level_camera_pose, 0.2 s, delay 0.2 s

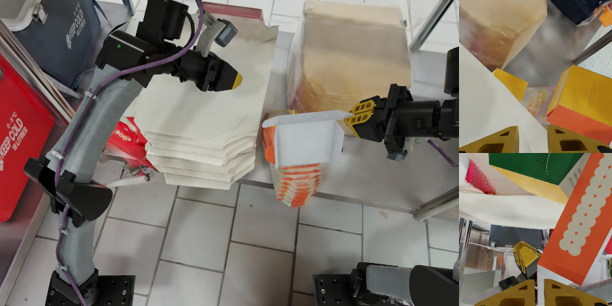R 217 497 303, -71 60 36, -38 9 -92, 1. L 9 537 430, 85 51 12, 41 -49 -77, 14. Camera 875, 0 90 43, 100 0 0
R554624326429560536462509408001 L502634358585551512541451423014

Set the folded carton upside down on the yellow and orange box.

R555624330426558534463507407000 L506638361583554515546450427013
